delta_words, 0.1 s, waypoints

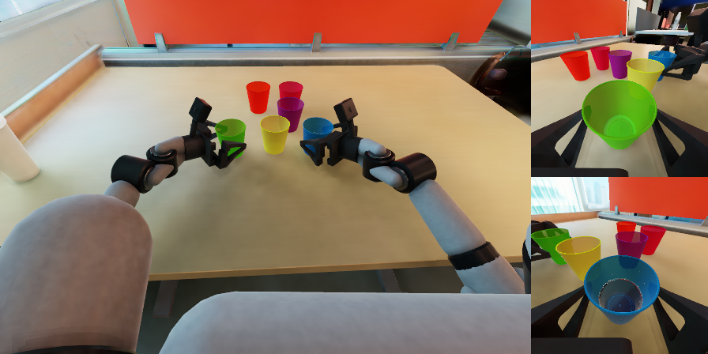R 134 377 511, -64 25 73, 75 -1 66, 88. L -83 374 501, 78 20 59, 60 0 -80, 88. Base. Camera 424, 1 72 69, 100 -1 0

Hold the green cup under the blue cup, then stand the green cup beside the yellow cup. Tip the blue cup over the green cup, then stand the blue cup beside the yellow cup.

R down 1 tipaway 0 open 1 L right 0 tipaway 0 open 2 B500500500
